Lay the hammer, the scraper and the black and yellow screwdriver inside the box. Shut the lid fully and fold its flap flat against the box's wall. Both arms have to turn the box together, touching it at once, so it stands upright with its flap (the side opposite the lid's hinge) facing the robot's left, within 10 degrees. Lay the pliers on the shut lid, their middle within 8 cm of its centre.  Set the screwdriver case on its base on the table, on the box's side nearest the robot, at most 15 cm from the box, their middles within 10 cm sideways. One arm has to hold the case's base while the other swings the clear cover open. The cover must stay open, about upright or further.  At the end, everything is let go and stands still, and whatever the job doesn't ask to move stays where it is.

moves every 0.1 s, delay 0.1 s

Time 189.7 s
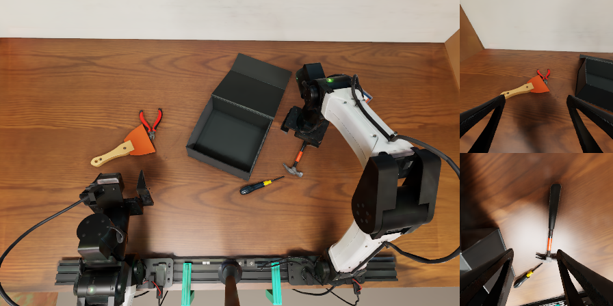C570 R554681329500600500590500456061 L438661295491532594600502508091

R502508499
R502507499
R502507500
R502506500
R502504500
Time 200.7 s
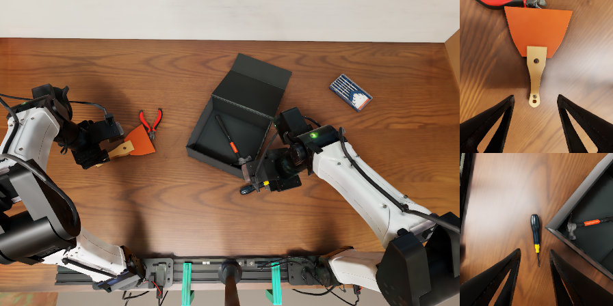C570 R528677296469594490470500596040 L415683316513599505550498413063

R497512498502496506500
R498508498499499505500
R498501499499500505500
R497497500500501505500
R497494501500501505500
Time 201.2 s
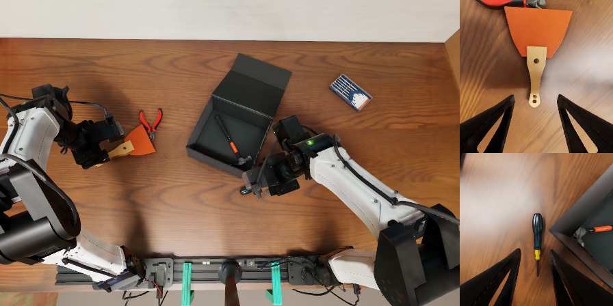C570 R528684295467594490463496593040 L415683316513599505550498413063

R497494501500501505500
R497493501500501505500
R497493501500501505500
R497494501500501504500
R498495501501500503500
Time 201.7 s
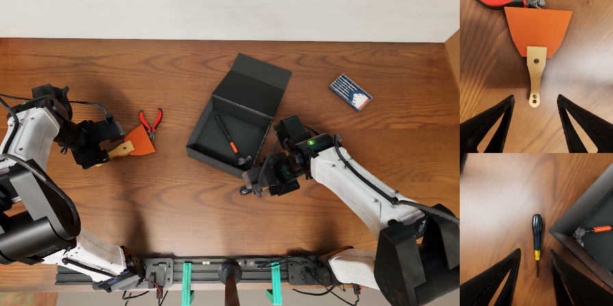C570 R528684295465593490464496593040 L415683316513599505550498413063

R498495501
R499496501
R500497501
hold
hold
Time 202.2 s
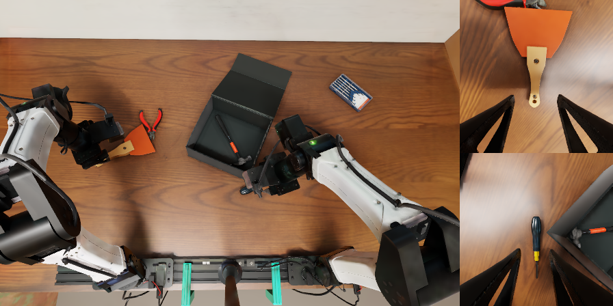C570 R527683295463592491464495593040 L415683316513599505550498413063

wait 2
R500510501500500501500 L500510500500500501494
R500520501501500502500 L500521501500501501494
R500529500500500503500 L500530499499501501493
R500534497498499502500 L500533498498502501495
R500530495496499501500 L501524497498502501500
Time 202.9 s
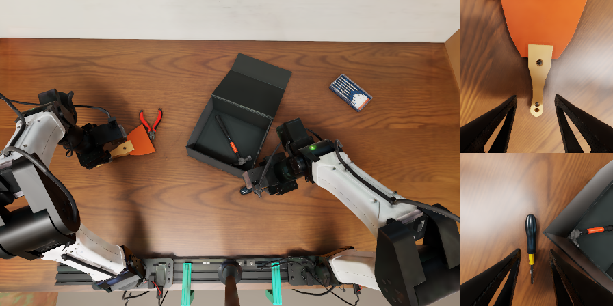C570 R527688297459591496464488593040 L414690317512599506550499413054

R500522494496499501500 L500516498
R500513496497500501500 L500507499
R500508496 L499503500
R500507496497500500500
R500506497497500499500
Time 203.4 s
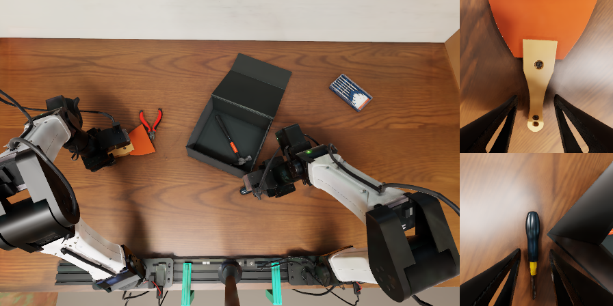C570 R527693296458590495464488592040 L415695317513599505550498413053

R501506497497500499500
R501506497497500499500
R500504498
R500502499
hold
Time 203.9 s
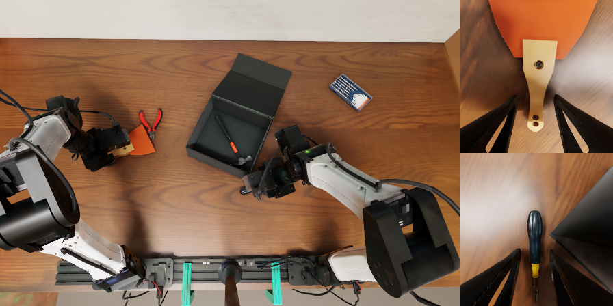C570 R527695296458591493464490593040 L415695317513599505550498413053

hold
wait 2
L500500499499502502494
L500499499499502502494
R499499502501500500460 L499499500499502502460
R499499502501500500460 L499499500500502502460
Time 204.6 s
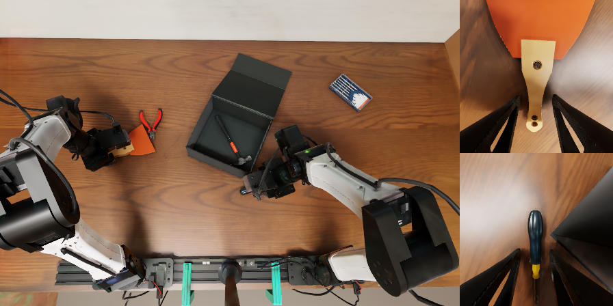C570 R527695296458591493464491593027 L415695316513599505550497413037

R499499501500500500486 L498499501500502502474
R500499501500500500487 L498499501500502502482
R499499502501500500487 L498499501500502502482
R499499502501500500487 L498499501500501502482
R499490501 L498490501
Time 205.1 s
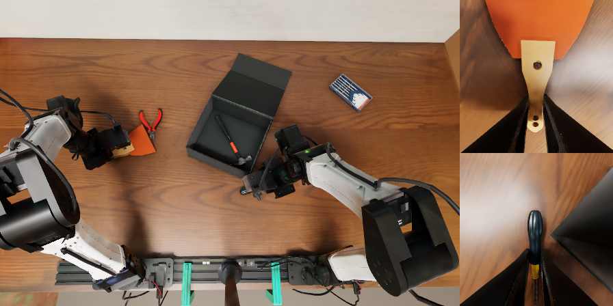C570 R527695296458591493464491593014 L415695316513599504549497413019

R500481501 L498481501
R499466503 L497466502
R498454506504500502490 L495452507503501503490
R497454508505500502490 L492447514507501505490
R497460507505500502490 L492448516509501505490
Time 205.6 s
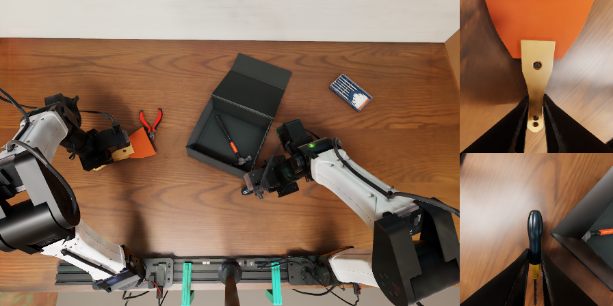C570 R527686294460591490464494593014 L416690313516599498549491413019

R498473505504500502490 L493459512507501505490
R499480503504500502490 L494468510506501504490
R499487502503500501490 L495475509505501504490
R499490502 L495479508505501504490
R499492503503500501490 L495480508506500504490
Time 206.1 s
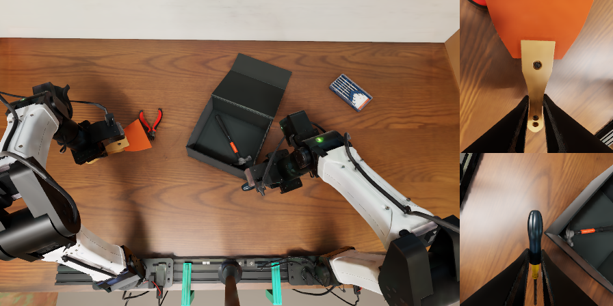C570 R527678295459591491464493593014 L416682315514599500548493413019

R499493502 L495481508506500504490
R500493502 L495481507505500503490
R500493502 L495481506505500503490
R500496501 L496484507505500503490
L497490504503500502490
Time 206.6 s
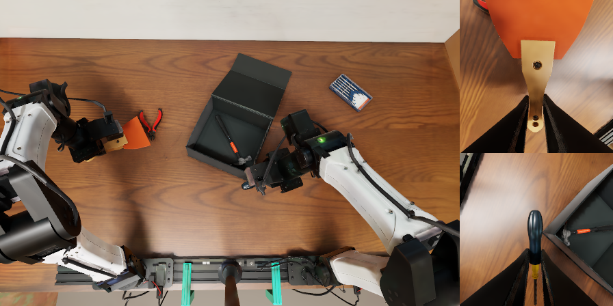C570 R527676296458591493464491593014 L415679316513599503548497413019

L498496502
hold
hold
hold
hold
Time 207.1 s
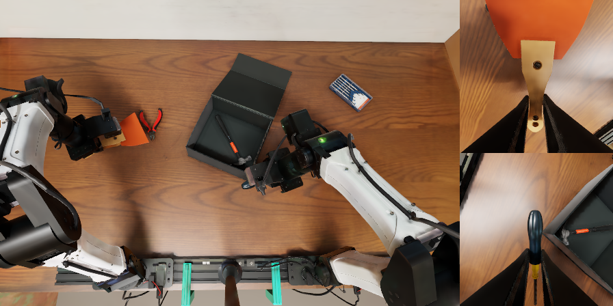C570 R527676296458591493464490593014 L414677317511599505548499413019

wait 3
L500502499
L500502499
L500502499
L500502499
L500502499
L500502499
L501502499
L501502500
L500502499
R500491500499503500490 L500502499
R500481500499505500490
R499458502501512500490 L501502499
R497438508503517501490 L501502499
R493430520503523501490 L501502499
R489433530502527500490 L501502499
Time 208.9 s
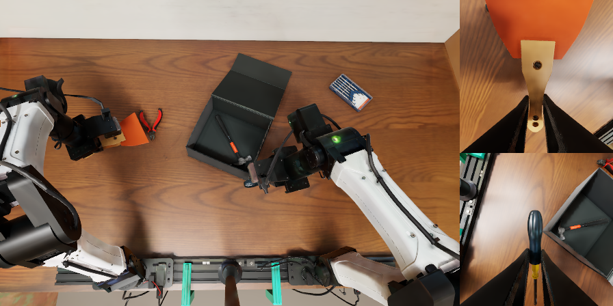C570 R527662295458590497474491596014 L414677317511599505548499412019

R482455551500530499490
R475474566498532499490
R471495577495532498490
R469503581496532498490
R470511577497532498490
